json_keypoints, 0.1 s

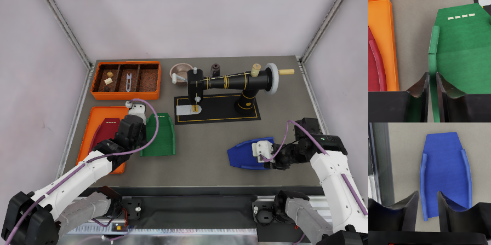R 161 -246 114, 15 59 -80, 98 1 19, 29. L 274 213 104, 77 -5 -64, -7 -100 -1, 11. Camera -100 10 858, 49 4 -87, 2 -100 -4
{"right": {"points": [143.3, -316.4, 209.2, 136.7, -246.3, 109.0, 184.8, -245.9, 118.1]}, "left": {"points": [181.2, 218.5, 180.4, 272.6, 197.3, 104.0, 274.7, 227.9, 104.2]}}

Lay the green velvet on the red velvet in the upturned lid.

{"right": {"points": [143.4, -316.5, 209.2, 137.4, -246.3, 109.2, 184.3, -245.8, 118.1]}, "left": {"points": [183.4, 289.1, 182.1, 271.1, 260.2, 104.8, 275.5, 280.1, 105.0]}}
